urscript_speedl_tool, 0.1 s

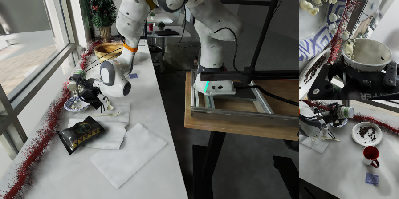R -409 468 871, -89 14 43, -32 -88 -36, 81. Camera 596, 0 55 83, 100 0 0

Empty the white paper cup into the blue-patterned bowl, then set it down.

speedl(in_tool([0.010, 0.007, 0.001, -0.02, 0.02, -0.20]), a=5)
rq_move(20)
